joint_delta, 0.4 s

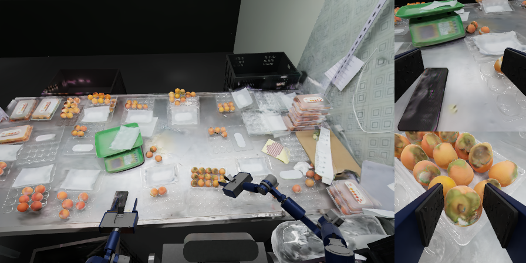R joints -55 62 42 -91 43 51 -1, 535 -123 62, 52 48 -70, 68 -73 1, 41. L joints -43 -88 108 -145 33 33 -20, 386 399 136, 93 0 -37, -1 -100 -4, 86. Camera -60 57 1200, 66 -2 -76, -2 -100 1

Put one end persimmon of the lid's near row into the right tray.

R517493506474505530519495
